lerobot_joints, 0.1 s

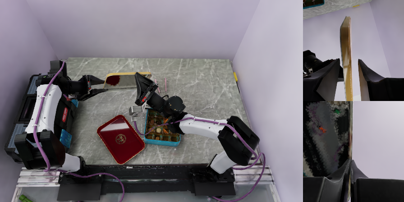R joints 50 90 47 64 -7 -88, 308 47 369, 49 79 37, -20 -31 93, 2. L joints 8 83 76 -61 49 -97, 321 196 282, 35 -71 -60, 93 20 30, 33. Camera -172 13 979, 52 -3 -86, -1 -100 3
{"right_j1.pos": 50.4, "right_j2.pos": 89.7, "right_j3.pos": 47.2, "right_j4.pos": 64.2, "right_j5.pos": -7.1, "right_j6.pos": -87.5, "right_grip.pos": 2, "left_j1.pos": 7.6, "left_j2.pos": 83.0, "left_j3.pos": 76.2, "left_j4.pos": -60.7, "left_j5.pos": 48.6, "left_j6.pos": -96.8, "left_grip.pos": 37}

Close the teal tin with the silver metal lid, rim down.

{"right_j1.pos": 50.6, "right_j2.pos": 89.7, "right_j3.pos": 47.3, "right_j4.pos": 64.1, "right_j5.pos": -6.6, "right_j6.pos": -87.6, "right_grip.pos": 0, "left_j1.pos": 7.7, "left_j2.pos": 82.8, "left_j3.pos": 76.1, "left_j4.pos": -60.3, "left_j5.pos": 48.6, "left_j6.pos": -96.8, "left_grip.pos": 0}
